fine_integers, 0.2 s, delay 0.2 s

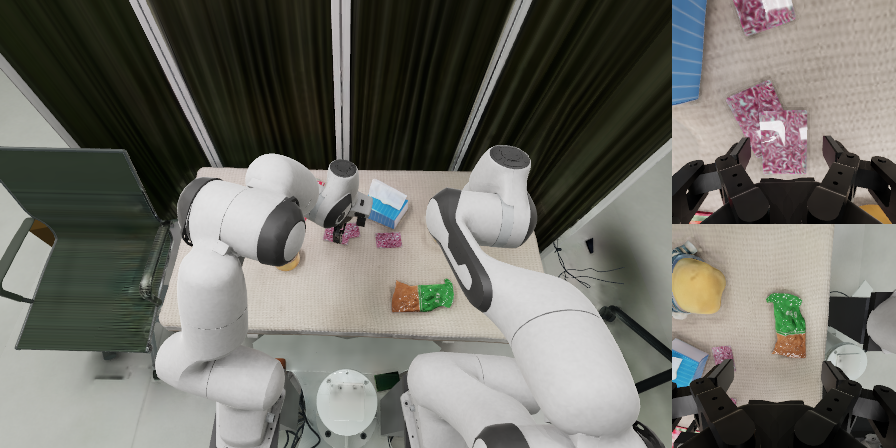R 328 -257 306, -2 2 -100, -100 3 2, 85. L 495 27 49, 0 0 -100, -98 18 0, 71. Camera -119 20 1151, 50 2 -86, 5 -100 1
32764,-25744,30592,-21911,22495,458,8493,49545,2706,4946,20154,-24086,-22,7105

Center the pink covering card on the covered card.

32763,-25744,30591,-21911,22496,458,8493,49703,2673,4557,20147,-24090,-9,7100
